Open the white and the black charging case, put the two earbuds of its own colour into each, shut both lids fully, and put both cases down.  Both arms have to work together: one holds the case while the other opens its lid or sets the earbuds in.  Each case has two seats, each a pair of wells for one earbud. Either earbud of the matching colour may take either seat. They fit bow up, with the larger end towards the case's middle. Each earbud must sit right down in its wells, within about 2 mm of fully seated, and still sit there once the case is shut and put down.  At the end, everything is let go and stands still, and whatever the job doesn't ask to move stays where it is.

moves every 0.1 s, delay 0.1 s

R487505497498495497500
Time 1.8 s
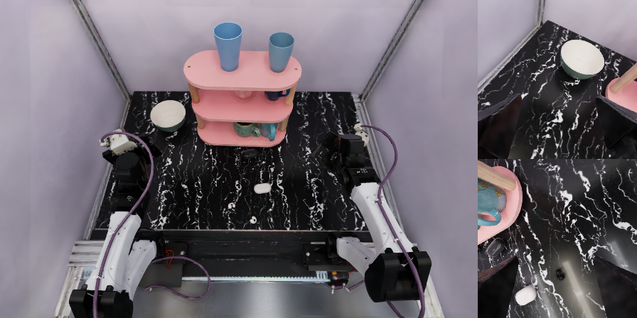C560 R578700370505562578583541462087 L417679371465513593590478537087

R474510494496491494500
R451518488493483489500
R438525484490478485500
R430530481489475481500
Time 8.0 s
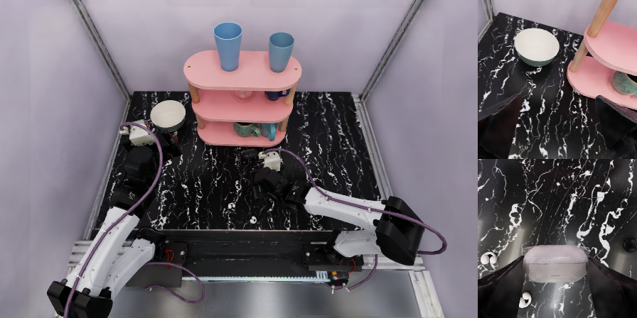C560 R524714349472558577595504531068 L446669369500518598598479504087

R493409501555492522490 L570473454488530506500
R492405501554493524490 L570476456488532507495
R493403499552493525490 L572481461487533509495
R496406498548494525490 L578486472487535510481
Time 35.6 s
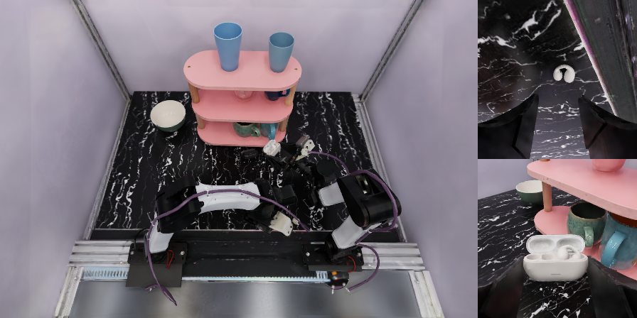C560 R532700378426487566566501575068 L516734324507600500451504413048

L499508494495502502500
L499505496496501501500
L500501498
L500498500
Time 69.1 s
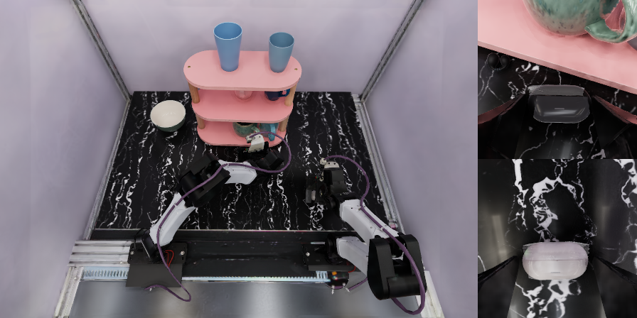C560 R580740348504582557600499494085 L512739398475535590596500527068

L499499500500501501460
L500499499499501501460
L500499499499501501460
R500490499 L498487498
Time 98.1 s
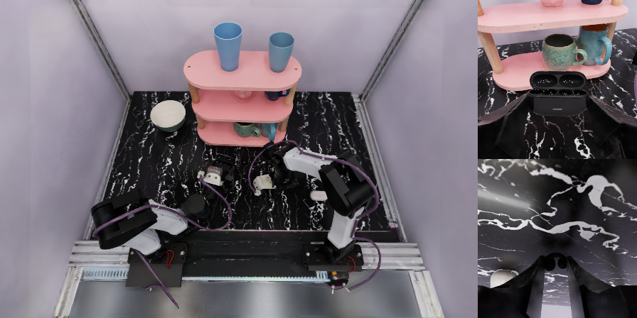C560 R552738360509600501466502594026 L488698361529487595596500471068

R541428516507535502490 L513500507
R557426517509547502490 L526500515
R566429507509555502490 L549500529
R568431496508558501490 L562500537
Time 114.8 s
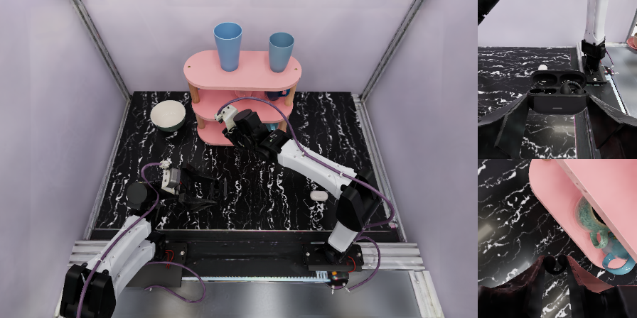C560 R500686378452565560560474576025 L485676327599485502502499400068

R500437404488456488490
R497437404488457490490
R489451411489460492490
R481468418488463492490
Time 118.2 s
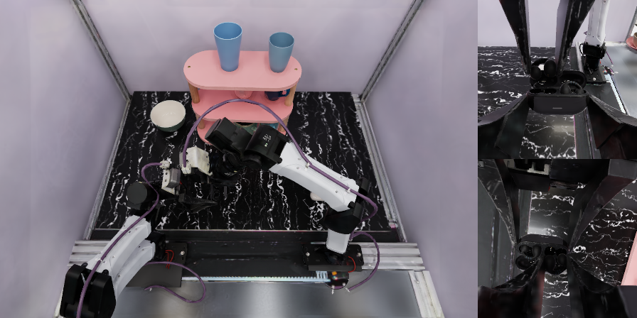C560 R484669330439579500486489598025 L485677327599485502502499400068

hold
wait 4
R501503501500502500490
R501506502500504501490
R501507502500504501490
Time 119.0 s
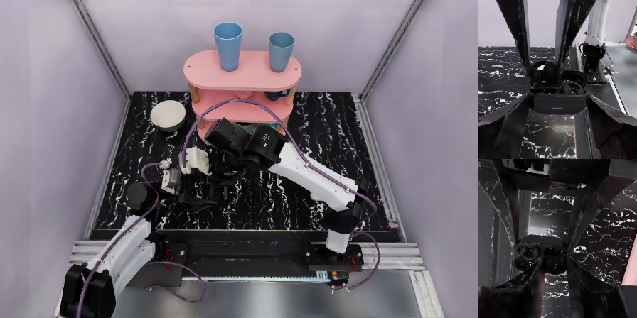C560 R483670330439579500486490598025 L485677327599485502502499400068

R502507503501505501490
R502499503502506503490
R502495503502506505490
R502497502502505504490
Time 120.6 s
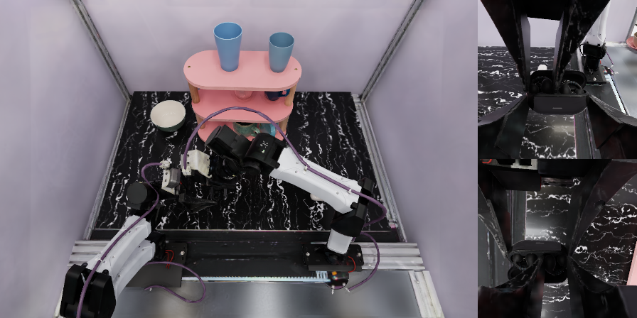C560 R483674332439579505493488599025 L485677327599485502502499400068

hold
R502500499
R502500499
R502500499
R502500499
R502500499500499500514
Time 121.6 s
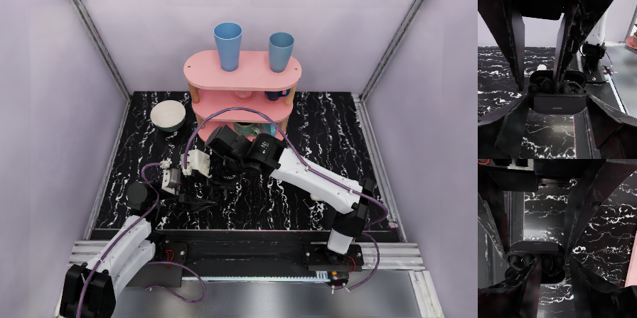C560 R483674332438578506493487599032 L485677326599485501501499400068

R502501497
R502501497
R503495497
R504488497
R509476499497501500500
R512467501496503502500
R520467518488514509500
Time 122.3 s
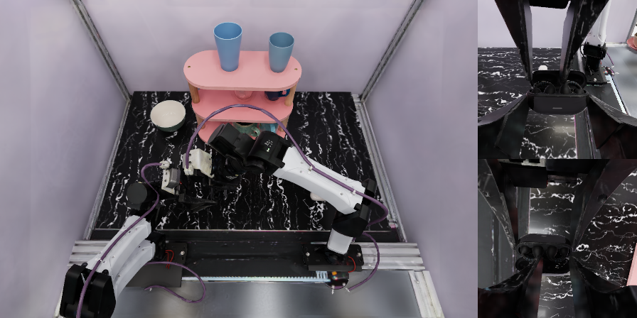C560 R485670330437578503492489599032 L485676327599484502502500400068

R529476532478525514500
R540481539469533520500 L503496505501494497490
R545473537466537527500 L506492511504487495490
R543462526467535535500 L511485520507476490490
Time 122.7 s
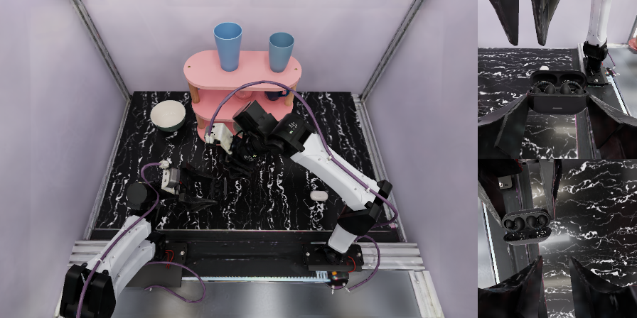C560 R501665340431572504522516596032 L486675328598482506506502400068

R542457520468532541500 L515482528509468487490
R534463520467529543500 L515482539509460485490
R527468524467526544500 L513485549508454485490
R509476534467523543500 L508488554507452486490
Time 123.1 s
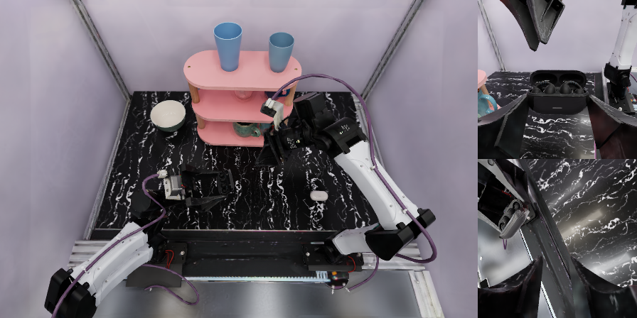C560 R518659345413547514542557571032 L493666330590464524529510405068

R498482543467520543500 L504487553509452487490
R481487553469517541506 L496482543511458488490
R472489559471516539506 L489474531513466487490
R468488551473512540508 L483468517512477488490
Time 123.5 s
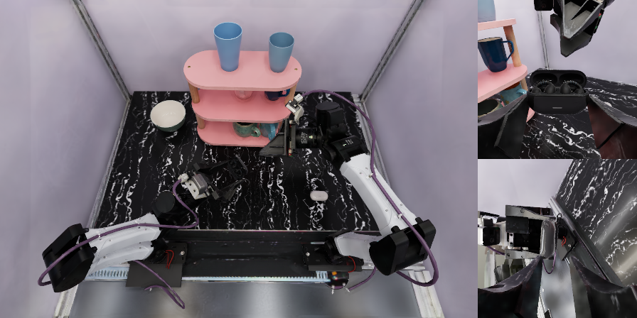C560 R518662353406526520532586539034 L499671342577463551558510419068

R467494543471509541500 L482464507511486488490
R471496523469504542506 L488471500509494491490
R473492504469501544500 L494477496507498494490
R472484488477500538500 L498481494506500495490
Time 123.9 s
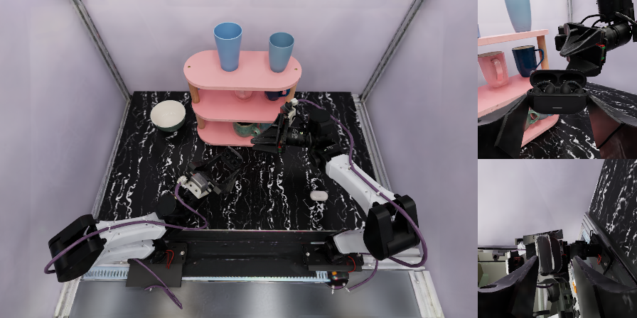C560 R510667362403506524508599507043 L495666346564454561572510432068

R471476478485501532500 L500484493505502496490
R479472481492502524500 L500486494505502497490
R489468493500504518500 L501490495504502498490
R500470508504507513500 L501495496
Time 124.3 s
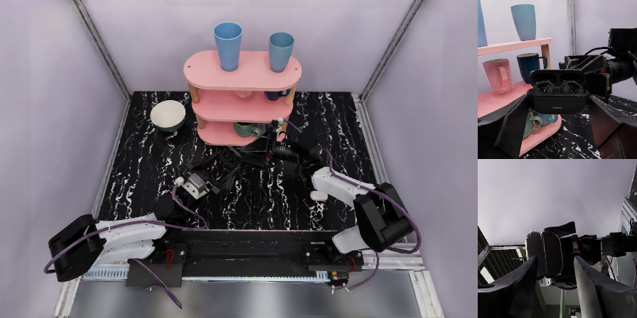C560 R501667353402491518489599490043 L494662346562450560573510433068

R504478512504508509500 L502498497
R503485511504507507500 L503500498
R502488511504506505500 L503501498
R502490509504505504500 L503502499
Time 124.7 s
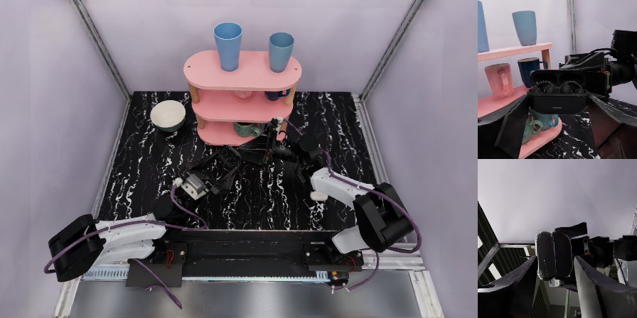C560 R502663354403486521484598492043 L494661345562449559573510432068

R501493507503504503500 L502503499
R501496506502503502500 L501503500
R500499504 L501503500
R500501503 L501503501
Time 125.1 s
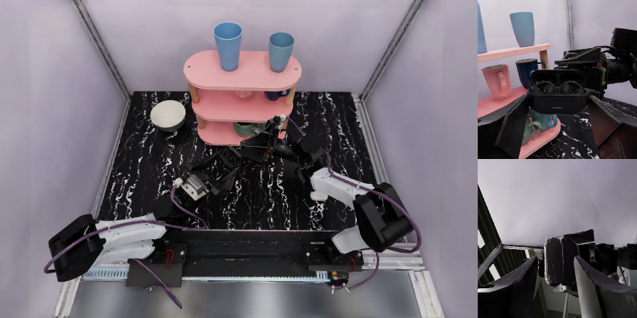C560 R502661356405482525480598495043 L495661345563448558572511432068

R499502501 L500503501
L500503501
L500503501
L500503501
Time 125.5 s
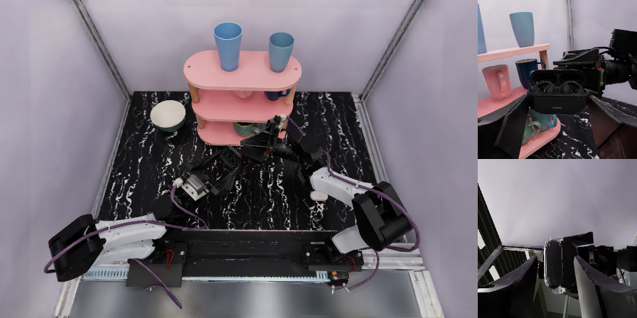C560 R502661356405482525481598495043 L495661345563449558572511432068

L500503501
L500503501
L501503501
L501502501
L501502501
L500502501
L500502501
L501502500
L501502500
hold
R496498496
R494497493
R492496491
R494495492
R495492492503501500500
R496490493504502501500
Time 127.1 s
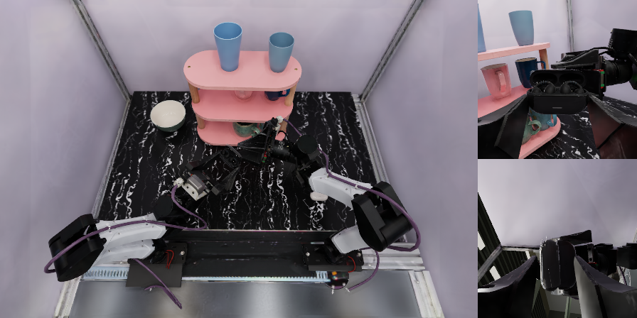C560 R500663355404485524482598492043 L495662345563449558572511432068

R496489491504502501500
R495488490504502501500
R495489491503502501500
R497490494503502501500
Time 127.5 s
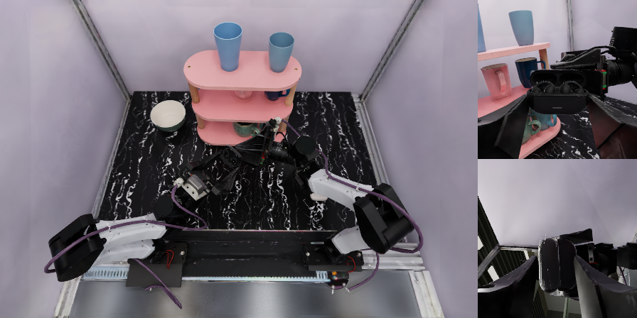C560 R498662353404485524483598494043 L495662345563449558572511432068

R499491497503502501500
R501492498503502501500
R501491498503502502500
R501490498503501502500
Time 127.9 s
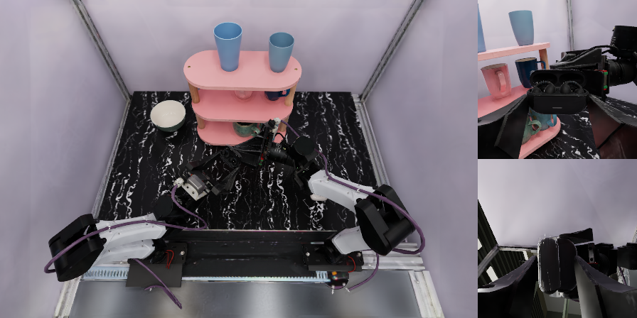C560 R498662352404485524483598494043 L495662345563449558572511432068

R501490498503501502500
R501491497503501502500
R501492497
R501495498
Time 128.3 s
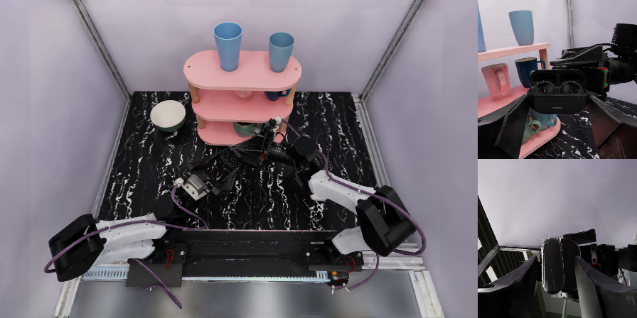C560 R498660352405483525482598496043 L495662345563449558572511432068

hold
hold
hold
R500501501500500500474
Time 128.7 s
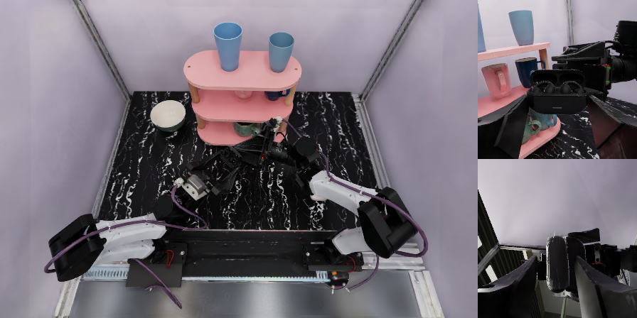C560 R498659352405483525481598496043 L495662345563449558572511432068

R500501500500500500474
R500501500500500500481
R500501501500500500495
R500501501500500500495
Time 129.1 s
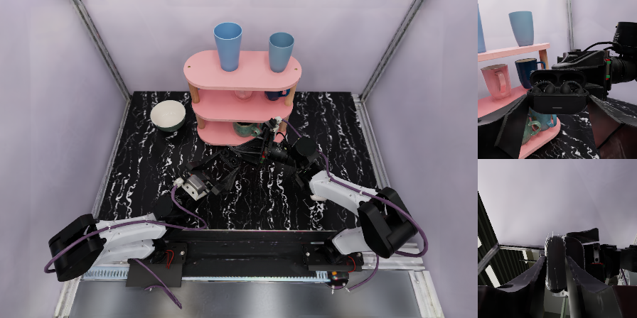C560 R498660351405483525482598496023 L495662345563449558572511432068

R500500501500500500495
R500500500504501496505
R499499499508501493500
R499497498513502488500
R499497497516503484500
R498497496519503482500
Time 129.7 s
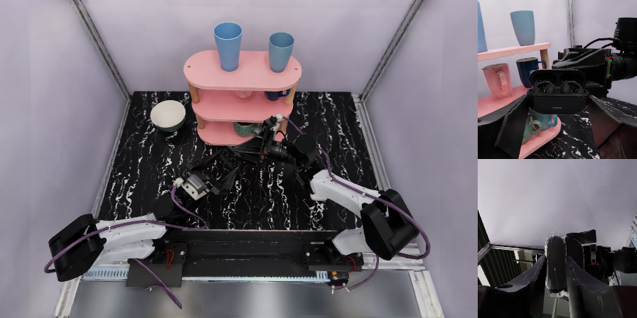C560 R498659352404488525489599505023 L495662345563449559573511432068

R498497495520504481500
R498497495521504480500
R498498494522504479500 L501502499
R498498494524505477500 L502502499
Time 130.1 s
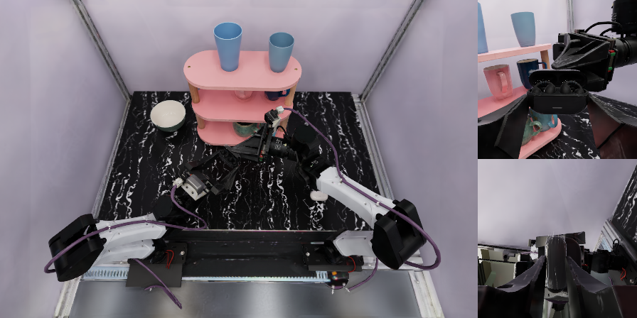C560 R497657351404500527507597524023 L494661345562448559573511432068

R498499494526505476500 L502503500
R498500493528505474500 L502503500
R498501493529505472500 L502504500
R498501492530505471500 L503504500
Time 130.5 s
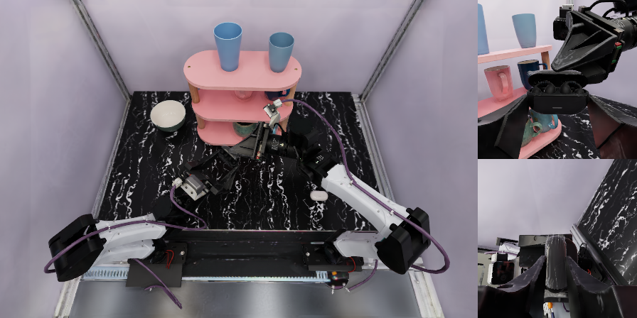C560 R496656350407515534530584546023 L494661345562448559573510433068

R498502492531505471500 L503504500
R499504493531505471500 L503505500
R499504493530505471500 L503505500
R498505493530504471500 L502504500
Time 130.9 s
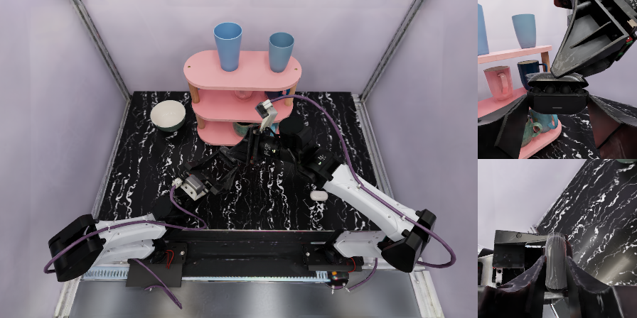C560 R495655348414526544550559563023 L494661345562448558573511432068

R497505494529504471500 L501504501
R497506494529504471500 L501504501
R496506494529504471500 L501503501
R498504496520502479500 L500502501
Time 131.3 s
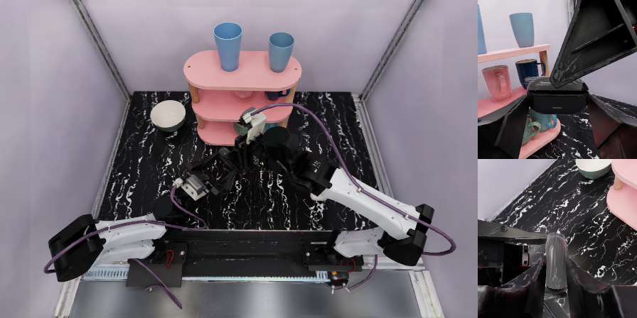C560 R494656347426534558566522572023 L495661345563448558572511432068

R498502497512501487500 L499501501
R499501497504499494500
R499499497502498497500
R498498496501498498500 L498499501
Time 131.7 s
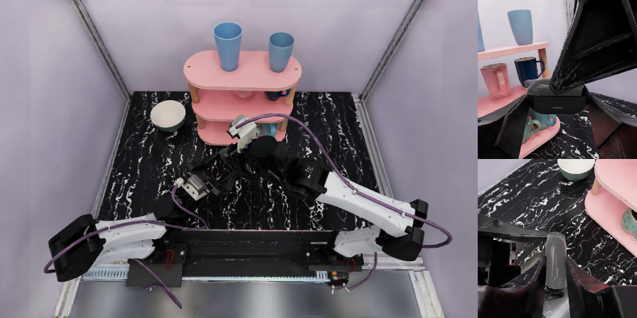C560 R494657346432536564570504572023 L495662345564450558572512431068

R497498496 L498498501
R497498497 L498498501
R498498497 L498498500
R498498497 L498498501
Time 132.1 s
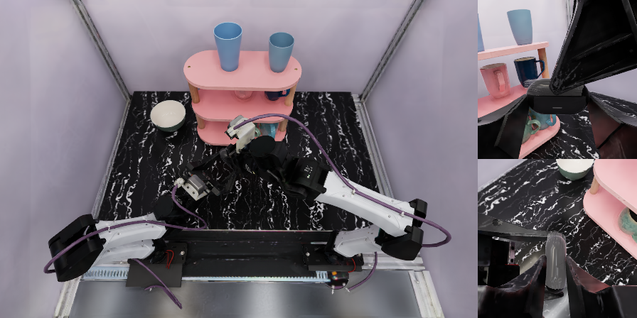C560 R494657346433537564569501572023 L495662345564450558572512431068

R498498498 L498498500
R498498498 L498499501
R498499498
R498499498
R498499498
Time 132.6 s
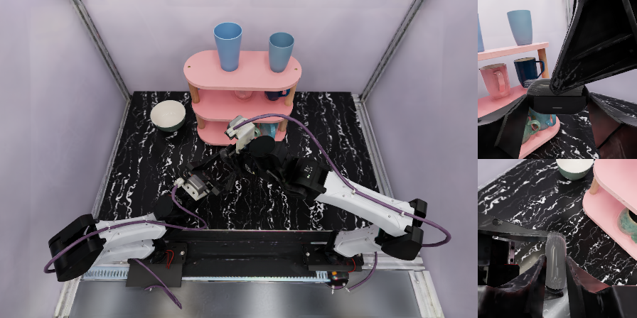C560 R494657346433537564569501572023 L495662345564449558572511431068

R499499498
R499499499
R499499499
hold
R499499499
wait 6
R499499499500499501521
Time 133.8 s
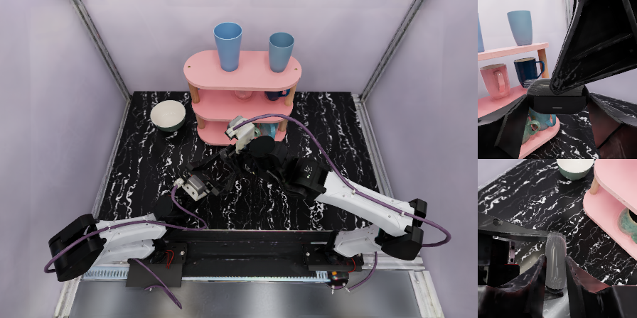C560 R494657346433537564569501572023 L495662345564449558572511431068

R499499499500499501521
R500499500500499501518
R505502504 L499494499
R508504507500505498500 L498491498
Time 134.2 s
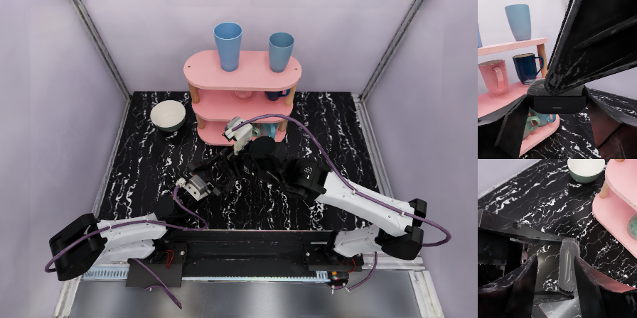C560 R491656344428536560565503576043 L496664345565451559571512431068

R508504507500505498500 L498491498
R507505506500504498500 L498491498
R508496505499503499500 L498491499
R508487503498502500500 L498492499
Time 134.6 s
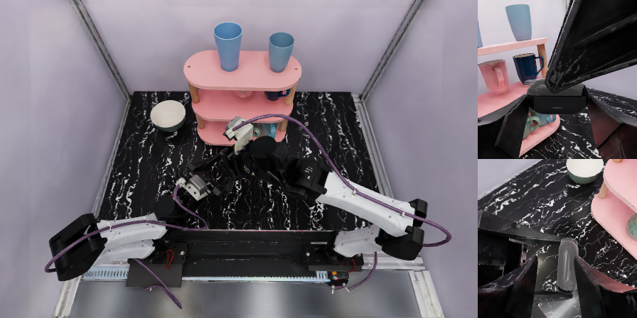C560 R492656344429535561566503575043 L495664345565451559572512431068

R511475501497502500500 L499493499
R513467499 L499494499
R530480490500501496500 L499504505494496499490
R546499484501500491500 L498514511487491500490
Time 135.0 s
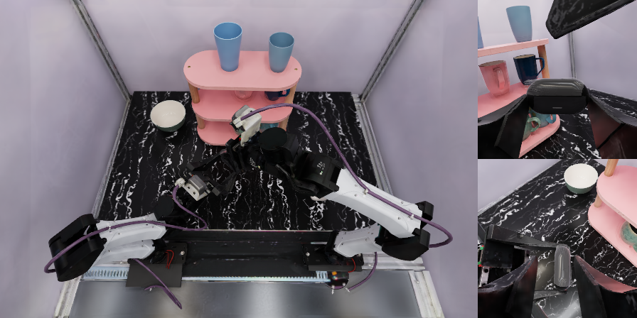C560 R495641344427528563567506574043 L495663345564451559572511432068

R552518483501501487500 L497532520475484502490
R551519484503501487500 L497550528465479505490
R532518493502501489500 L495566536456473507490
R514523499500500489500 L492577541451470509490
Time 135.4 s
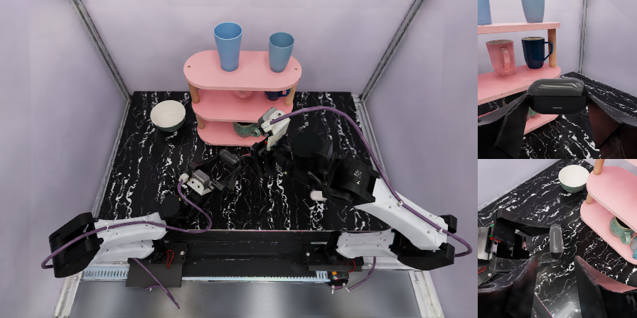C560 R511639338428527564567502574043 L495670350553467578581495442068

R502526503499500489500 L491587541447468511490
R498527505498500489500 L489593538446468512490
R498525505498500490500 L486596534445468512490
R498523505498500491500 L480599532445467513490
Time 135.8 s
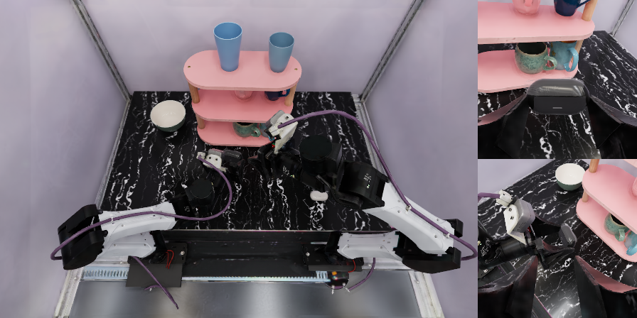C560 R512640337429529564567500574043 L497687363531511594594480471068

R498520504498500492500 L477598527444467513490
R499514502499500494500 L474596521445467512490
R500505501 L474589513447470511490
L474583506449472509490
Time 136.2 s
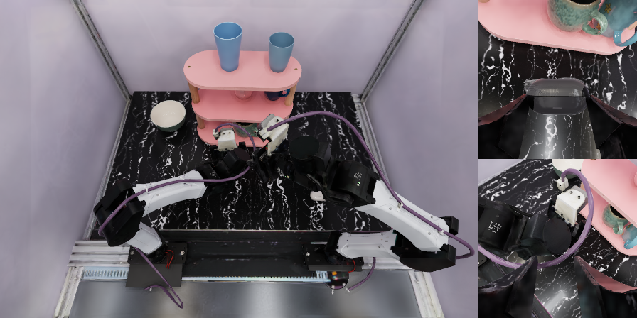C560 R511646338432536564567496574043 L496709376500556583598484510068

R501498500 L476574496459479508490
R500497500 L479567489468484506490
R500498500 L481559482479490506490
R500498500 L486550484486494504490
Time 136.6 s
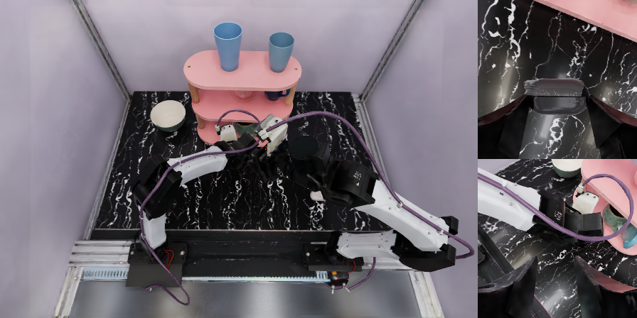C560 R511646338432536564567496574043 L493729379484578560595496530068

R500497500 L490537490492496503490
R500498500 L489529492495497502490
R500498500 L489525493496498503490
R500498500 L489524494496498503490
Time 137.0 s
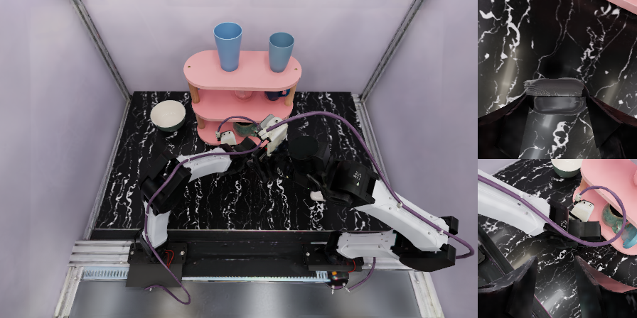C560 R511646339432536564567496574043 L493735377483580557595497532068

R500498499 L489520494496498503490
R500498499 L489518494496498503490
R500498499 L488516493496498503490
R500498499 L488515493496498504490
